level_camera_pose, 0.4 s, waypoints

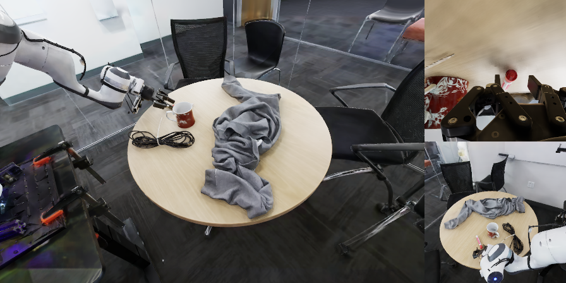R -271 573 836, 78 63 2, -2 0 100, 49. Camera 595, -6 73 68, 100 9 0
R432643459578563502498500600049

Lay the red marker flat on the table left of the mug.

R425626458577564500499500600049
